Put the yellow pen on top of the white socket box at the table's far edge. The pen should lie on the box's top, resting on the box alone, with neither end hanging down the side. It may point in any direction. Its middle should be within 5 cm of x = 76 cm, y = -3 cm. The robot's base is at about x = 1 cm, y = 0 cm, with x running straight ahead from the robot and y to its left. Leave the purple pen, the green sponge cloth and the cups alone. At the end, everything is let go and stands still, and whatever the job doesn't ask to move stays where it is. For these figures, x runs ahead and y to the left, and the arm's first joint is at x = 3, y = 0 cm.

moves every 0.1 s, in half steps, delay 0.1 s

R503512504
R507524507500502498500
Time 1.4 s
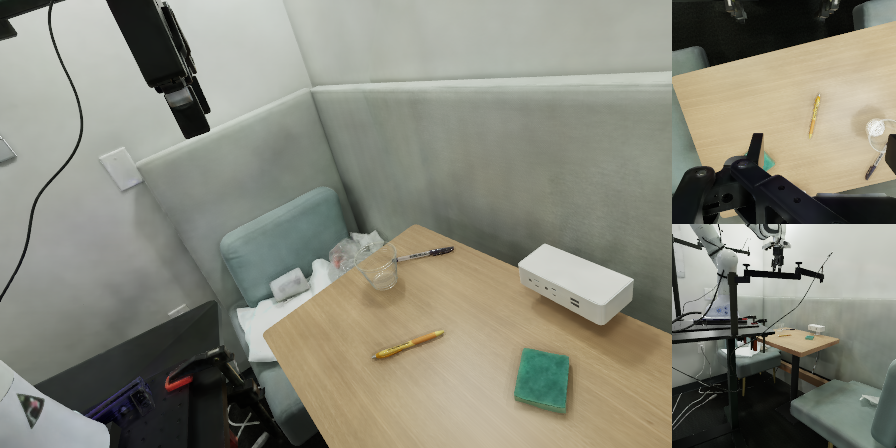C529 R462515335490599499470498595087e358424296

R516556519
R524584528499506496500
R533622543499508496500
R537648552499508496500
R540666557502508498500
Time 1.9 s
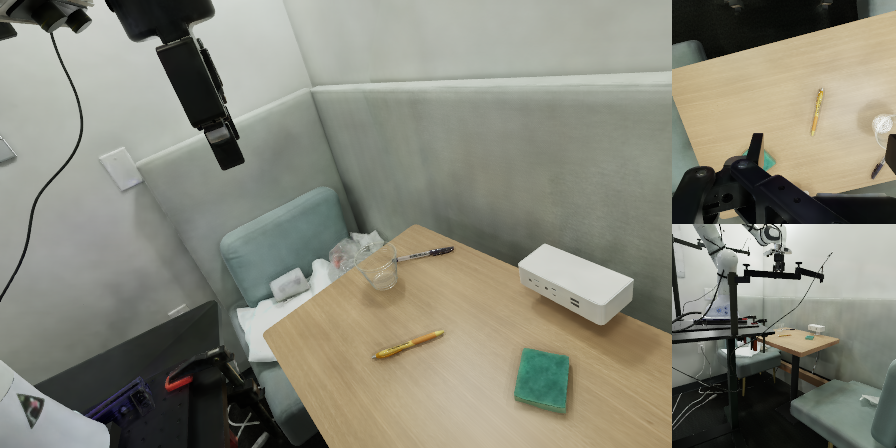C529 R466527338492600499471499596087e365423298

R542672561502508498500
R544674561502510498500
R546674560500510498500
R546676560500510498500
R546676560500510498500
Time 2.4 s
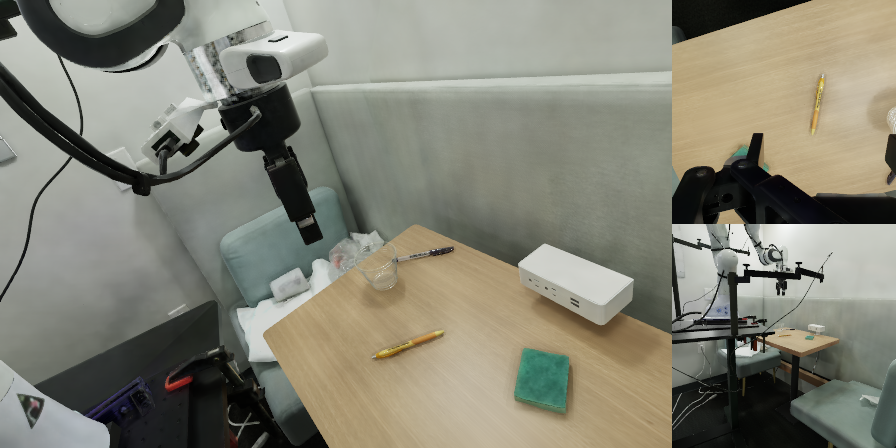C529 R472558347495600499475499597087e389422309

R550676560499510496500
R554678559499510496500
R554682557499508496500
R553684555499508496500
R552680547499508496500
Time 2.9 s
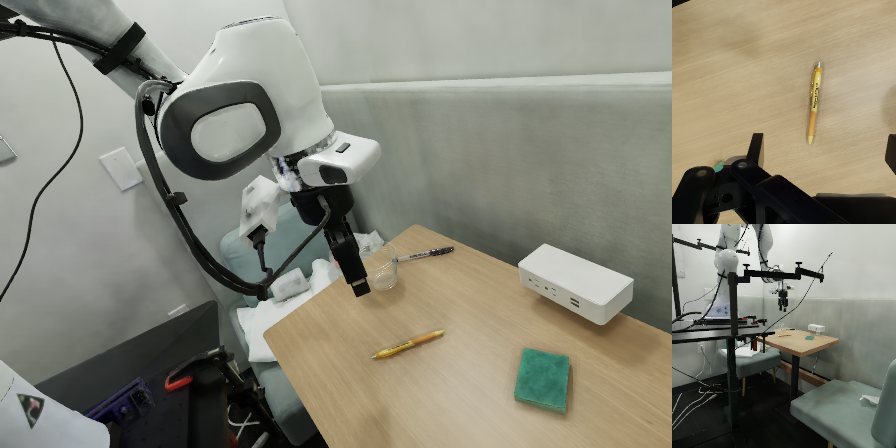C529 R478589356497600500480499598087e419433321

R551674541499506496500
R545650532499506494500
R539628525499506494500
R532594516499504494500
R527566513
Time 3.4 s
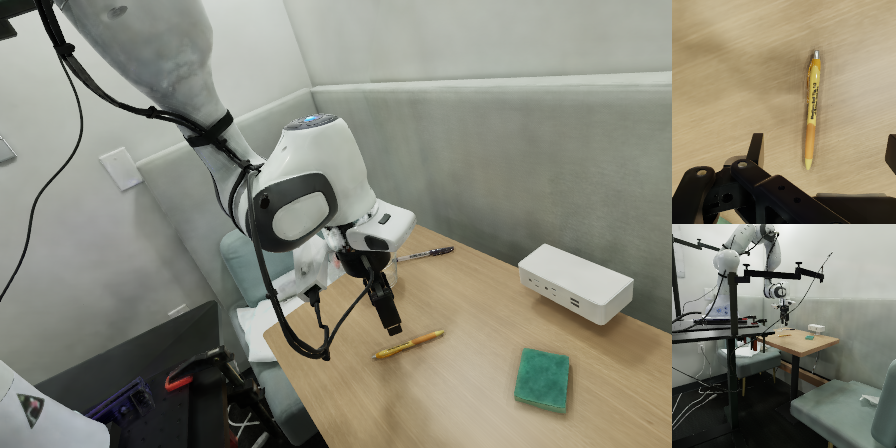C529 R482617361498600500484499599087e439452333

R524536508
R522516506
R519504504
R515498503
R513498504
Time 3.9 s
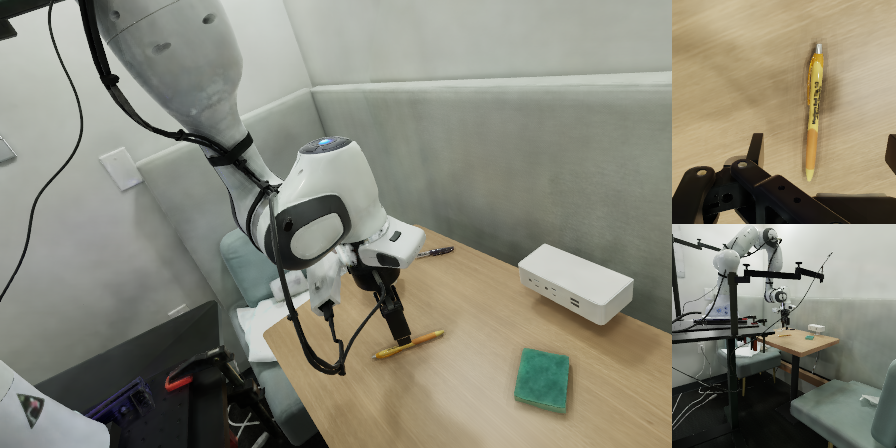C529 R484624362499600501485499599087e443459336

R511498502
R509500502
R506500501
hold
hold
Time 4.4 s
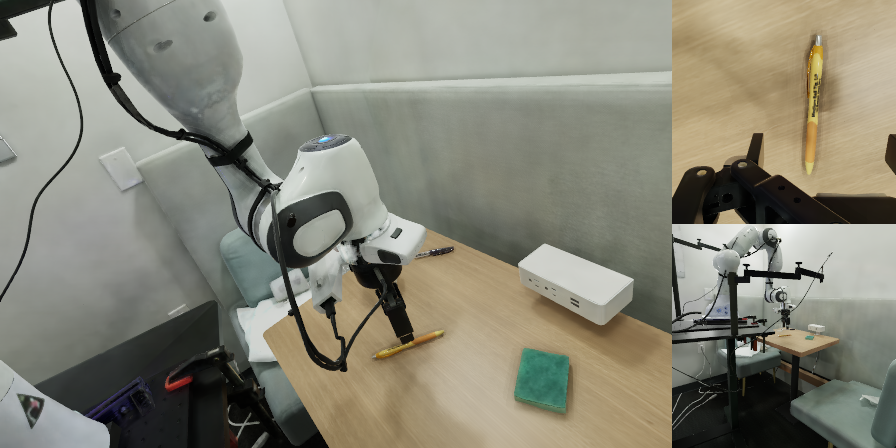C529 R485623363500600500485500599087e442459337

hold
hold
hold
R500508502500500500488
R500516502500502500488
R502536502500502500478
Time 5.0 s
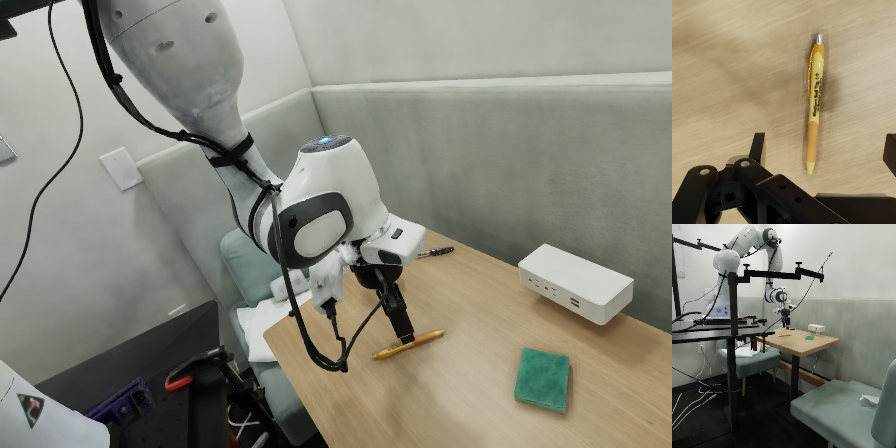C529 R485624362500600500485500599080e443460337

R502554502500502500488
R502564502500504500477
R502566502500504500487
R505554503500502500476
R505540503500502500485
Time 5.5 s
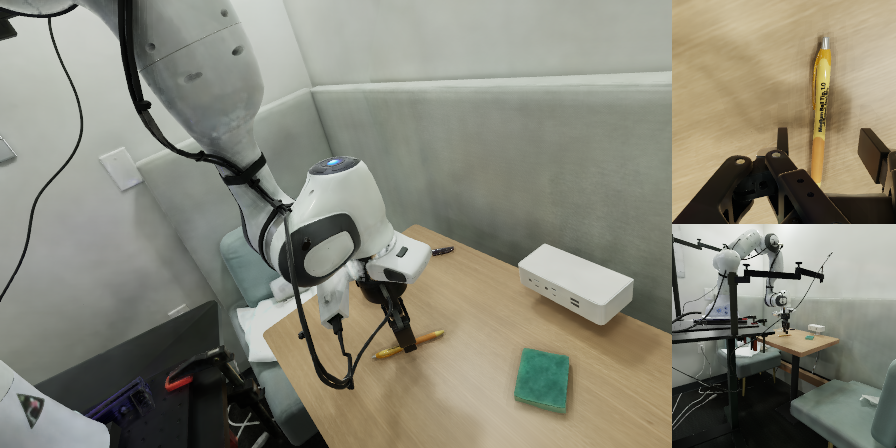C529 R485632362500600500486500599053e446467339

R507522503500502500488
R505508503500502500495
R505500503
R503498504
hold
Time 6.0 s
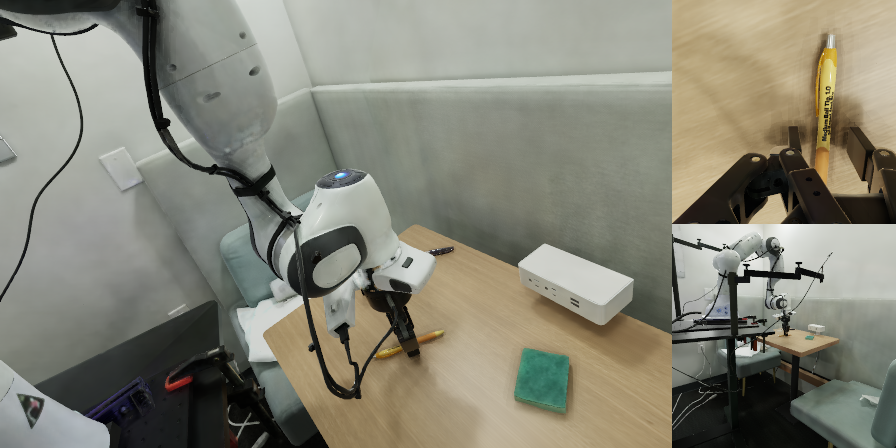C529 R486636362500600500487500599039e447471340

hold
R498498500500500500460
R498498500500500500460
R498498498500500500463
R498498498500502500473
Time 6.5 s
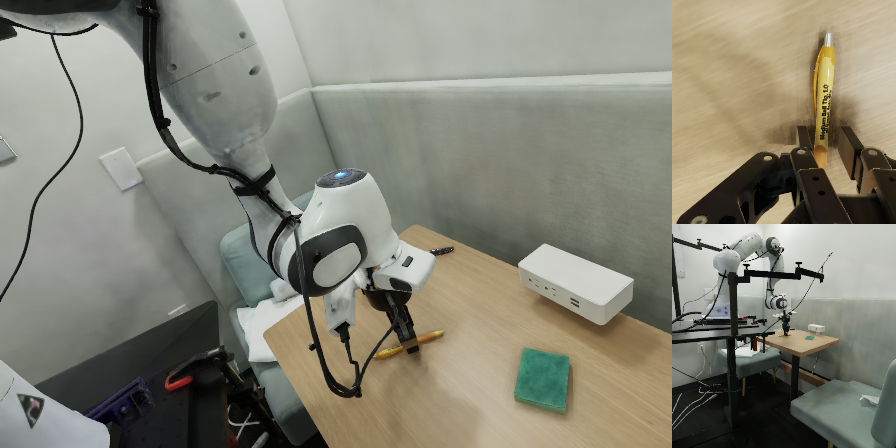C529 R486636363500600500487500599022e447471340

R500498498500500500482
R498498498500500500490
R498488498500500500491
R498478498500500500491
R498452498
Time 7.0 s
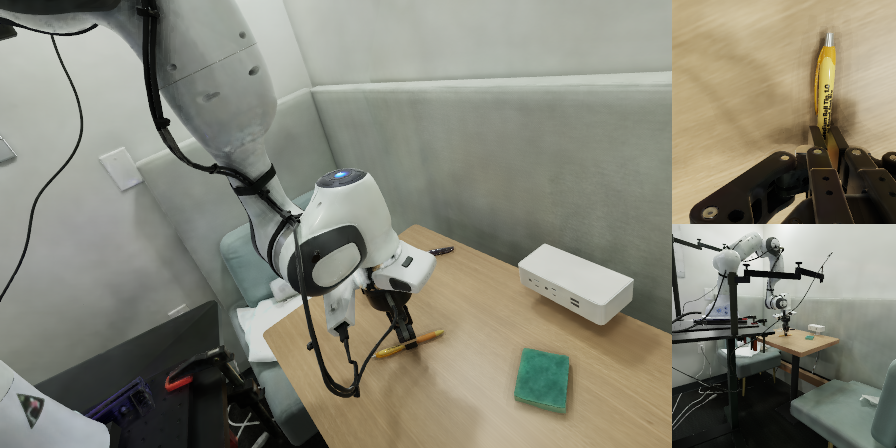C529 R486636363500600500488500599009e447470340

R498428498
R495422497
R488426492
R484444491
R482464489497498505491
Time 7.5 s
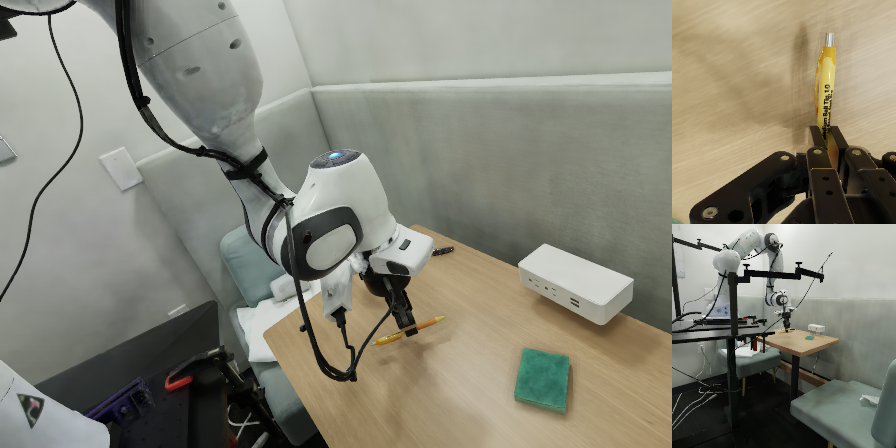C529 R488629364502600501488499599009e445465339

R482478489497498505491
R484484491
R486486491
R488486492
R491486494
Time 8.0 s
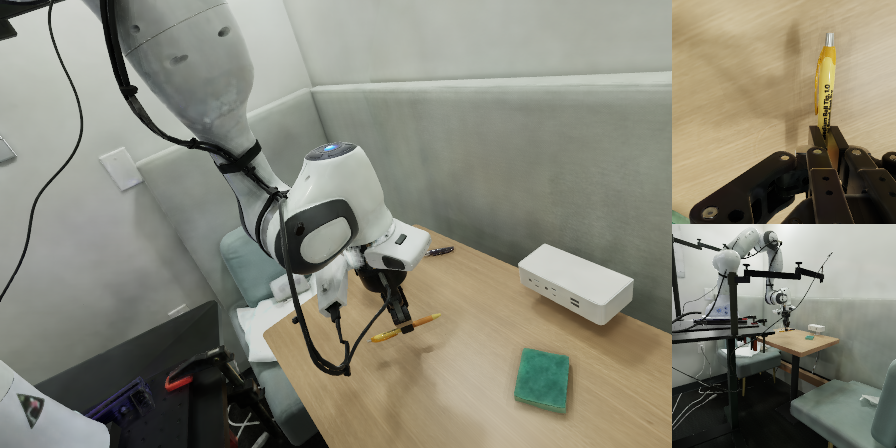C529 R486626363501600500488500599009e444462338

R495488495
R497492496
hold
hold
hold
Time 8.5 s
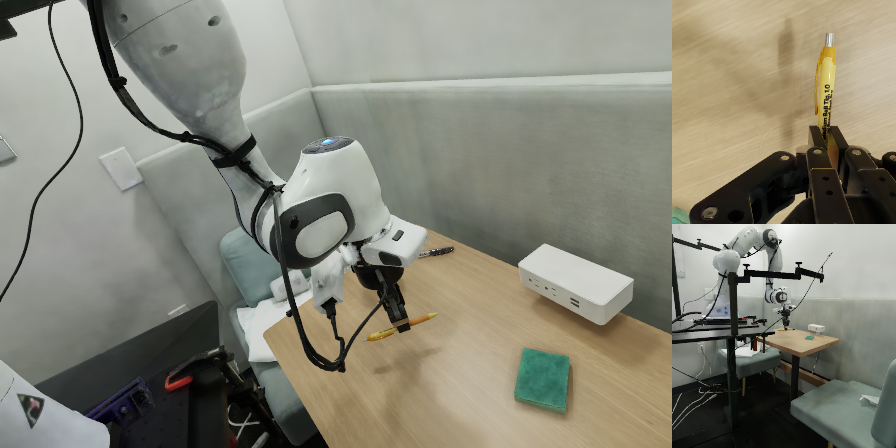C529 R485624363500600499488501599009e442460338

R500504502
R502504502
R502504502
R502504502
R502504502
R502504502
R502504502
R509494502500514500491
R515486501500528500491
R543472502500544500491
R568458503500558500491
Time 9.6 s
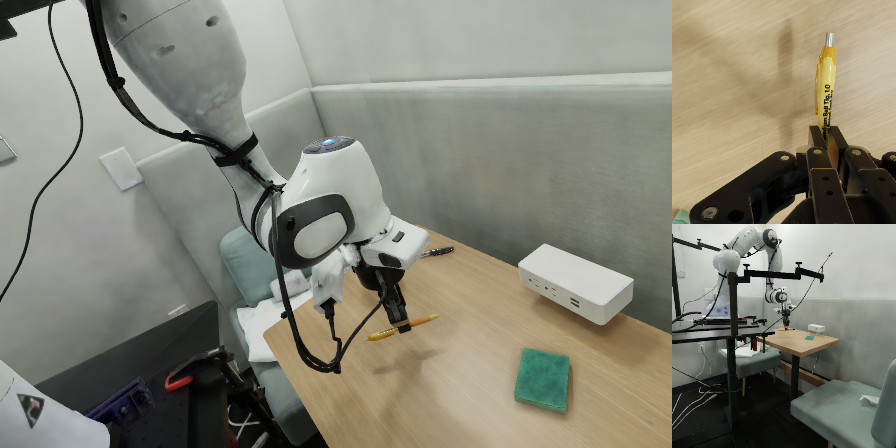C529 R486624362500600500494500600009e442460338

R605446506500568500491
R634440507500576500491
R654444507500580500491
R664450507500584500491
R668462506500584500491
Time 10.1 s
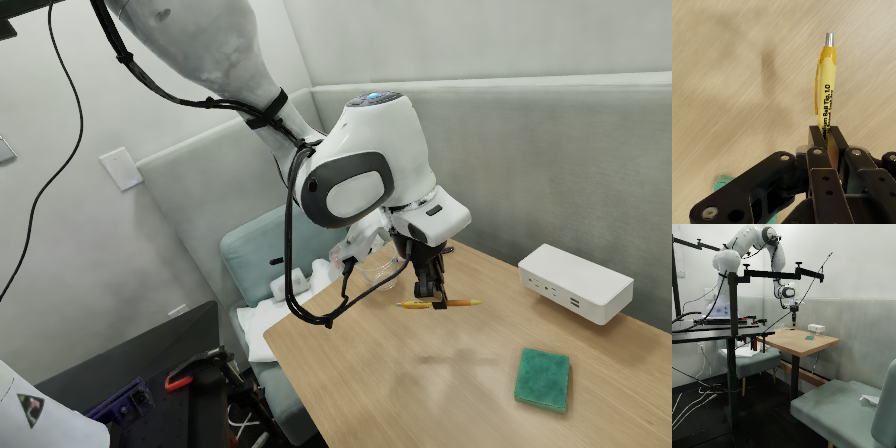C529 R507614362500600500536500593009e442459337

R673476507498584500491
R669496508498580500491
R666508506498576500491
R648520506498566500491
R633526505496560501491
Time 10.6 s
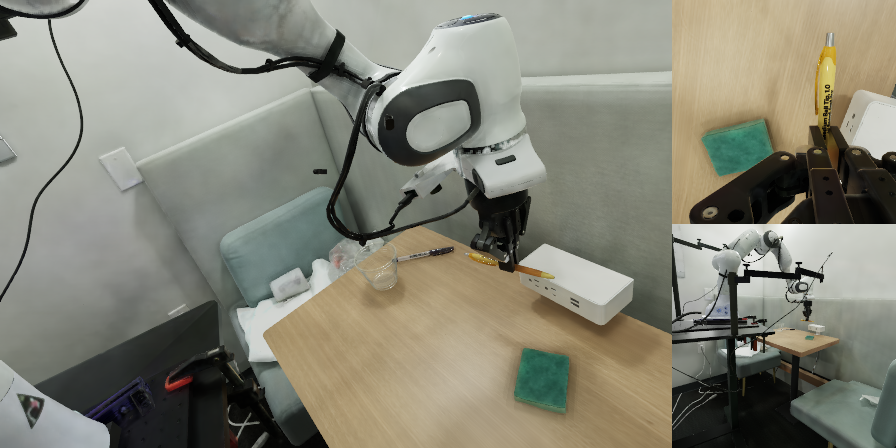C529 R535605362500600501575500566009e446466338

R611534505496542501491
R595536504498526500491
R576548502498514500491
R562556496498510500491
R546558493498508500491
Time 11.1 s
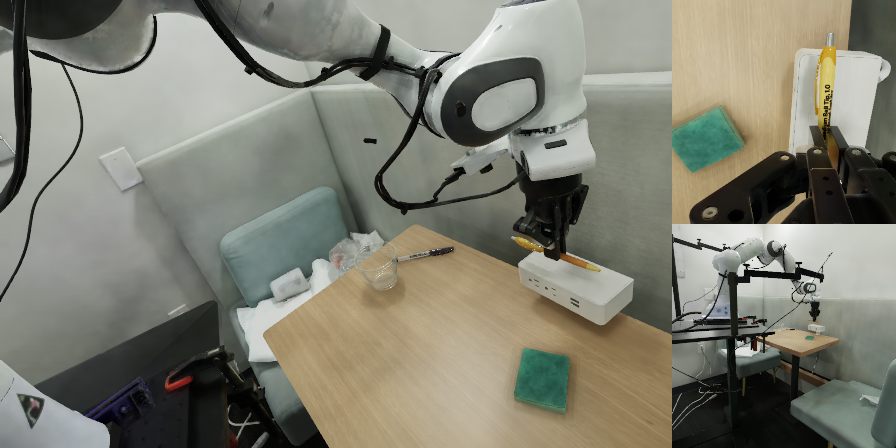C529 R551608363499600500586501551009e451480339

R533556492500508498491
R523542493500508498491
R517528495500508500491
R517516495500508500491
R515510495500508500491
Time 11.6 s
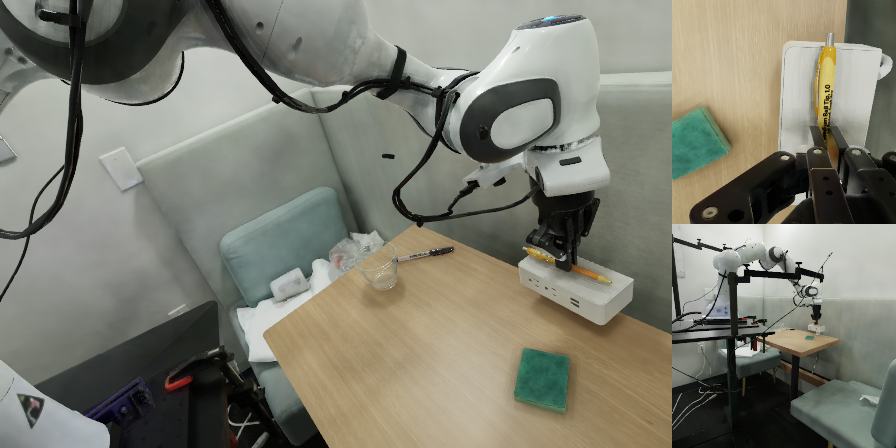C529 R554614363499600500586501551009e454489338

R513510491500508500491
R510512490500508500491
R508512490500506500521
R505508493500504500521
R502492500500502500540
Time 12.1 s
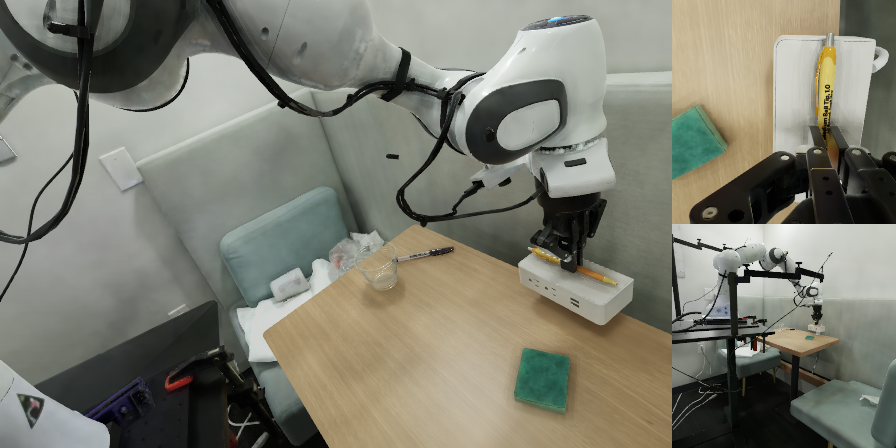C529 R555615362500600500588500548013e454490338

R499476504500500500534
R493440503500500500540
R484410499500498500538
R466386490500498502540
R445374480498498502534
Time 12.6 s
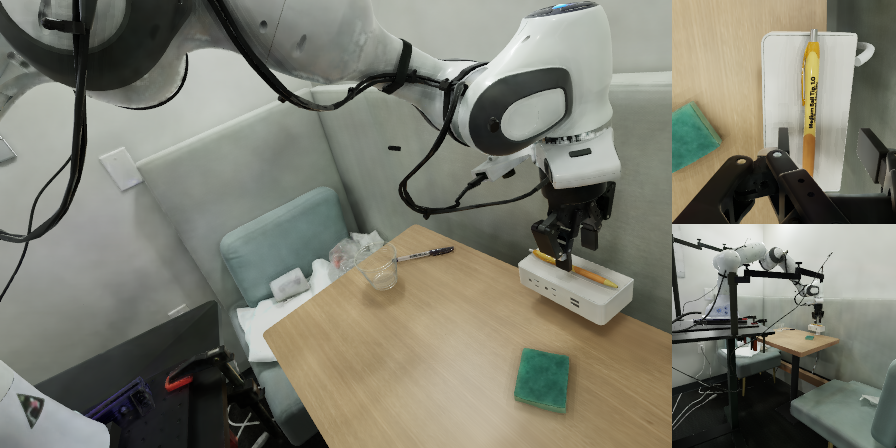C529 R558610363501600501588499547058e454488337

R432394476497498505525
R426420474495496505516
R432452476494496503507
R443474478494496503500
R456486482494494501500
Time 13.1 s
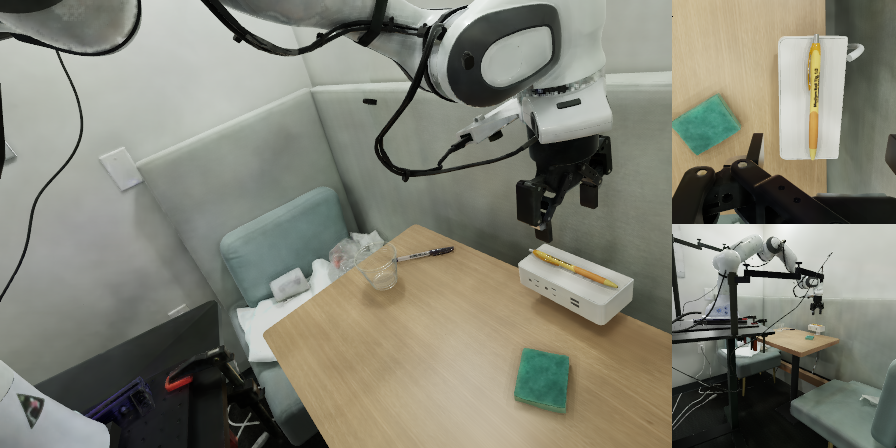C529 R553595362500600502589499546087e450474337

R466488484496494499500
R473488485496494499500
R477486486495494497500
R475488487
R473498487
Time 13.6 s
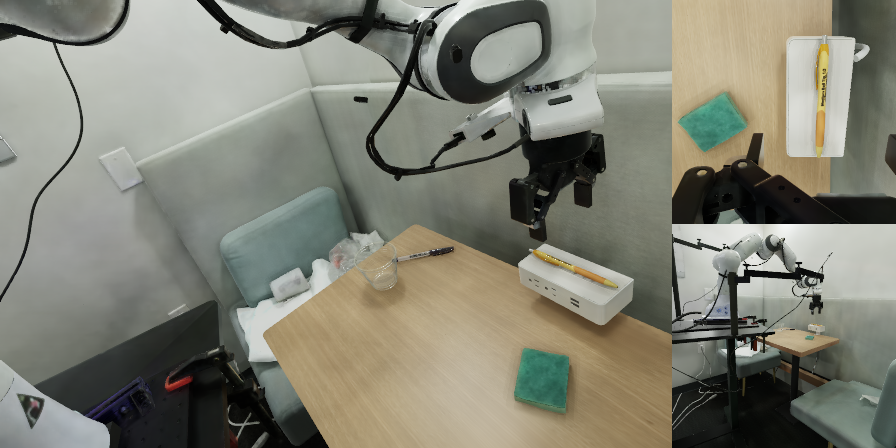C529 R552593361501600501588499547087e449471337

R473512485
R477520484
R485522487
R495516493
R502506500
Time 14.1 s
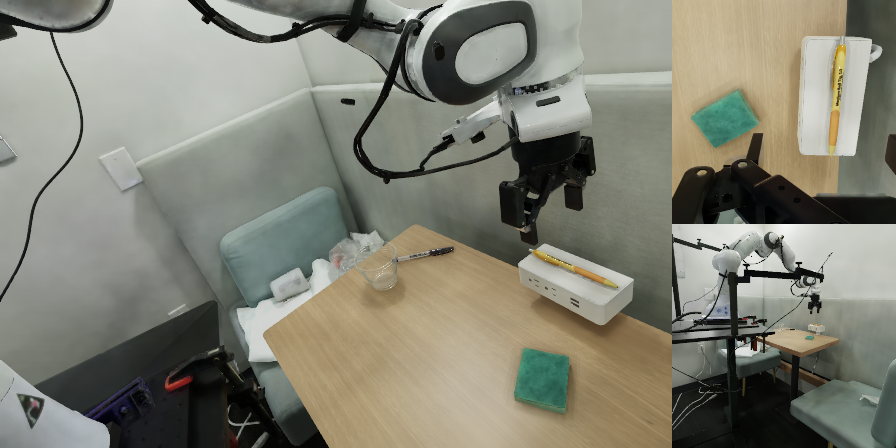C529 R548593359500600499588500548087e447468337

R507500505
R509500504
R509500504
R509500504
R509500504
R507502503
R504504501
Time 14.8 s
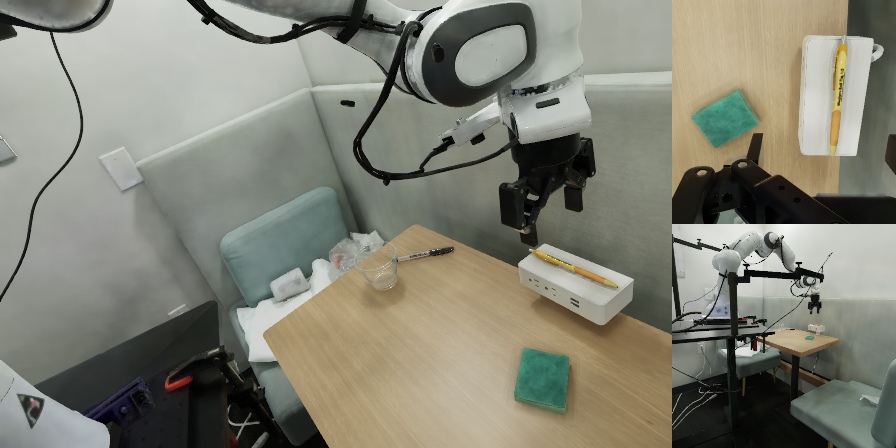C529 R548593359500600499588500548087e447468337

R502506502
R502506500
R500506500
hold
hold
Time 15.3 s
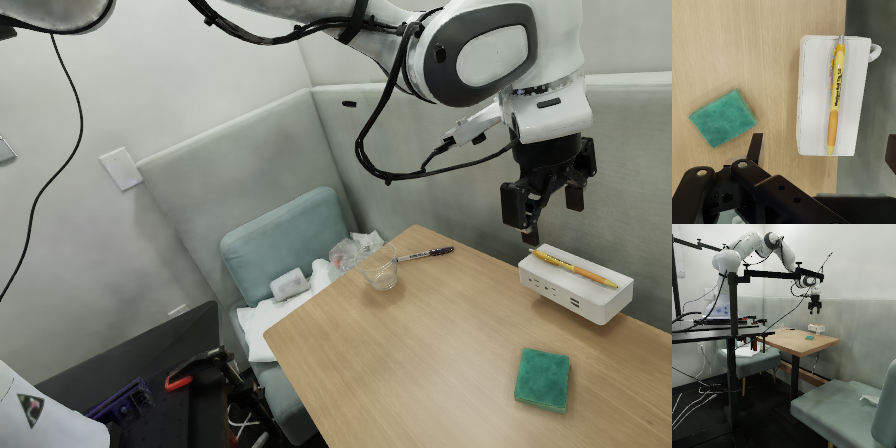C529 R549594360501600499588500548087e447468337

hold
hold
hold
hold
hold
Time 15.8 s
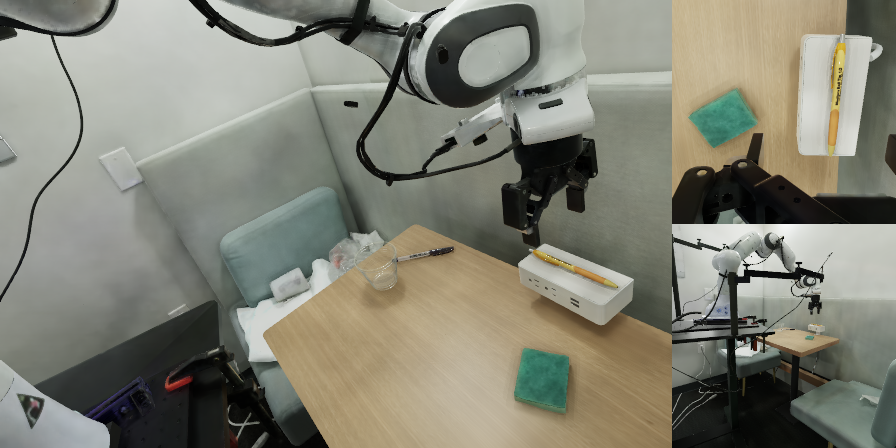C529 R549594359500600499588500548087e448469337

hold
hold
hold
hold
hold
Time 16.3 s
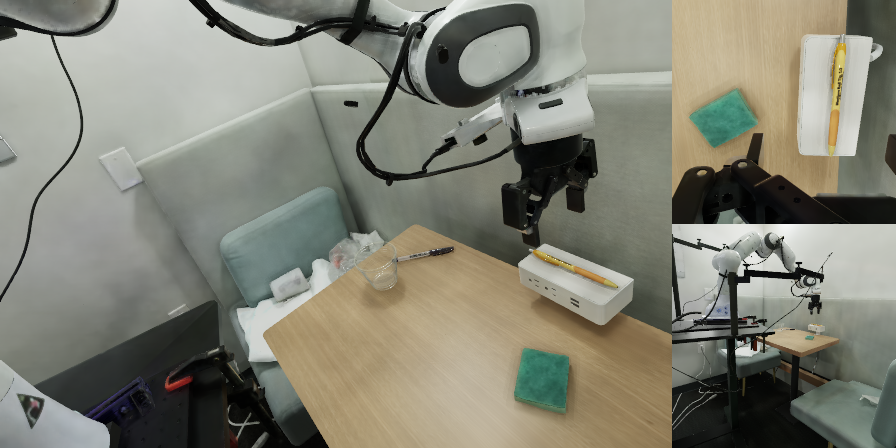C529 R549594359500600499588500548087e448469337

hold
hold
hold
hold
hold
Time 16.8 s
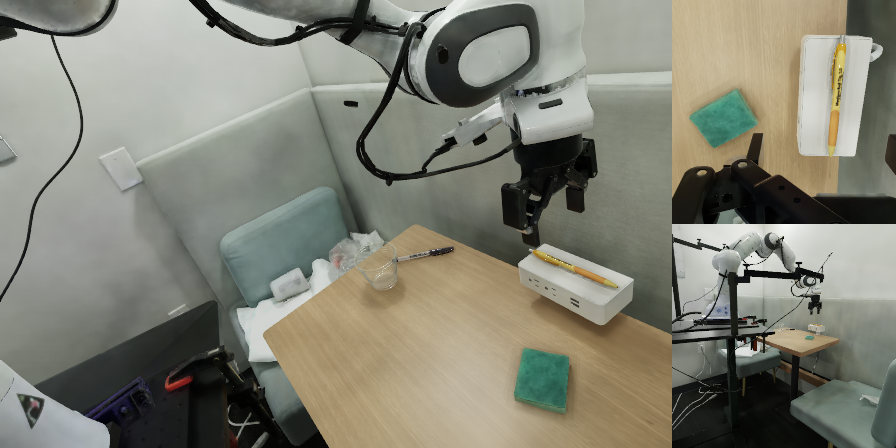C529 R549594360500600499588500548087e448469337

hold
hold
hold
hold
hold
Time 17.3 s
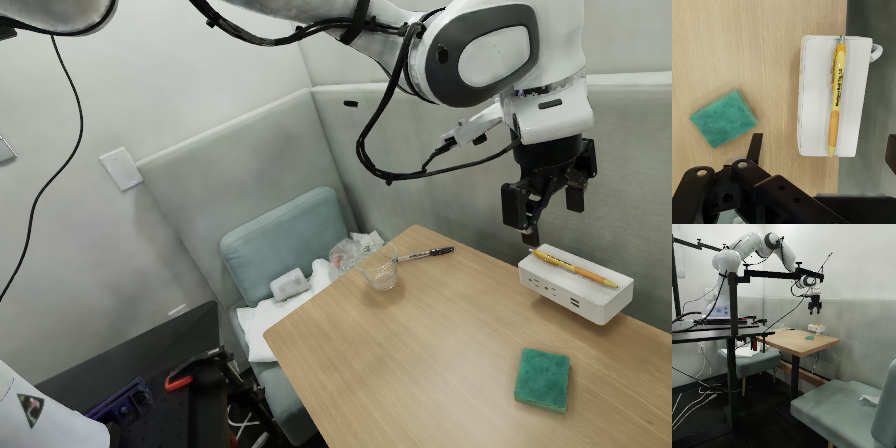C529 R549594360500600499588500548087e448469337

done
